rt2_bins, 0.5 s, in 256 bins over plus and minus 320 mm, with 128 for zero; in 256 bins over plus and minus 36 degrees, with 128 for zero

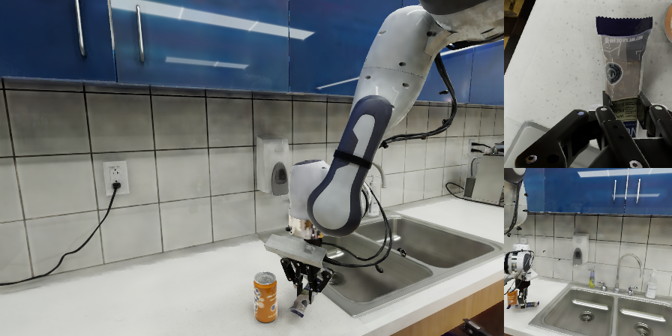R 438 127 42, 2 0 -100, 85 53 2, 26. Camera -45 467 450, 92 -38 -13, -39 -92 -3

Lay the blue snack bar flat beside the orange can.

0 131 156 165 127 127 192 255
